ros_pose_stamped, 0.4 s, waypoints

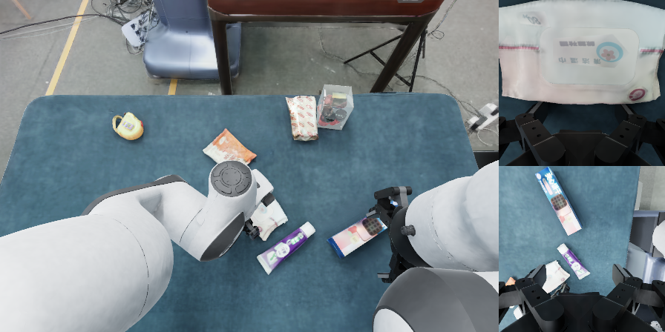R 338 -249 314, 3 2 -100, -100 0 -3, 85. L 451 -16 11, 0 0 -100, -78 -62 0, 85. Camera 288 -40 770, 39 -1 -92, -3 -100 0
right_pose: {position: {x: 0.3380, y: -0.2490, z: 0.3137}, orientation: {x: -0.709, y: 0.705, z: -0.006, w: 0.018}}
right_gripper: {position: 0.0850}
left_pose: {position: {x: 0.4509, y: -0.0158, z: 0.0108}, orientation: {x: -0.900, y: 0.435, z: -0.001, w: 0.002}}
left_gripper: {position: 0.0849}

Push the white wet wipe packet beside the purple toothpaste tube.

left_pose: {position: {x: 0.4565, y: -0.0260, z: 0.0108}, orientation: {x: -0.911, y: 0.411, z: -0.002, w: 0.001}}
